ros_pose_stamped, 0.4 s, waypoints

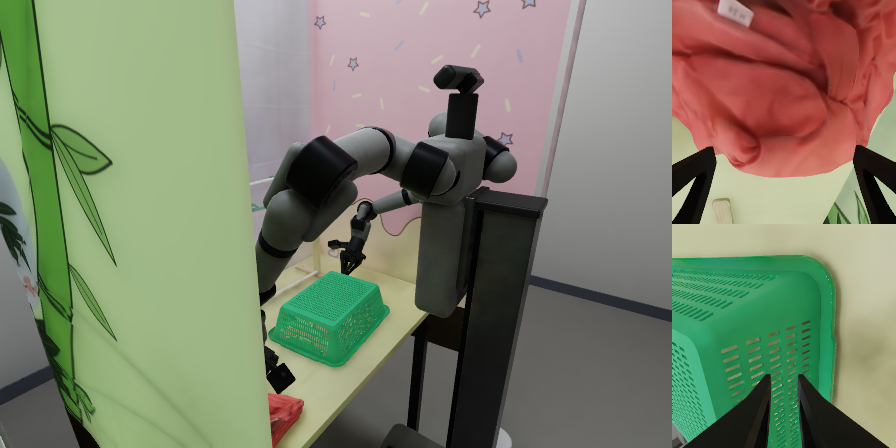R 394 -151 83, -1 64 -77, 2 -77 -64, 17. L 232 458 114, 16 20 -97, -11 98 18, 89. Camera -285 817 703, 56 -75 -34, -80 -60 0
right_pose: {position: {x: 0.3944, y: -0.1506, z: 0.0828}, orientation: {x: -0.941, y: -0.012, z: 0.000, w: 0.339}}
right_gripper: {position: 0.0166}
left_pose: {position: {x: 0.2317, y: 0.4583, z: 0.1142}, orientation: {x: -0.048, y: 0.991, z: 0.096, w: 0.085}}
left_gripper: {position: 0.0889}

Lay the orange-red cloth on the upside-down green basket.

right_pose: {position: {x: 0.3945, y: -0.1506, z: 0.0828}, orientation: {x: -0.940, y: -0.012, z: 0.000, w: 0.340}}
right_gripper: {position: 0.0178}
left_pose: {position: {x: 0.2358, y: 0.4620, z: 0.0779}, orientation: {x: -0.036, y: 0.992, z: 0.081, w: 0.090}}
left_gripper: {position: 0.0900}
